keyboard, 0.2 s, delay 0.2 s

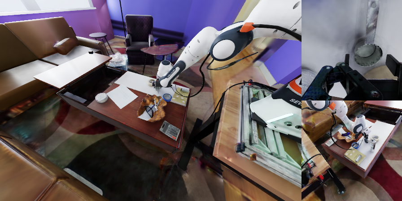R 99 651 748, -9 97 23, -99 -8 -7, 70. Camera 686, 3 76 65, 100 -4 0

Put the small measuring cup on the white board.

> d3 r37 s8
